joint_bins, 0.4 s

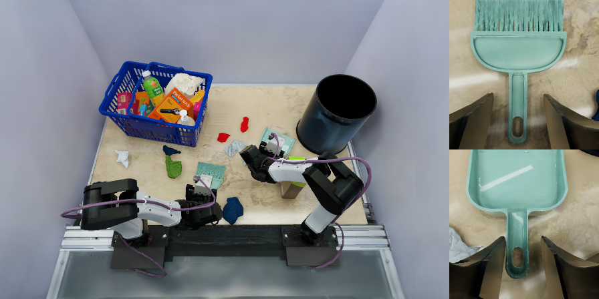R joints 42 96 40 -4 55 54, 312 -186 47, 75 -42 -52, -48 -88 2, 45. L joints -80 87 23 1 -51 -56, 156 84 19, 82 -15 -56, -18 -98 -1, 61. Camera -163 9 978, 48 -1 -88, 0 -100 1

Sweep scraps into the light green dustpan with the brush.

128 128 128 128 128 128 131 128 127 128 127 128 128 171
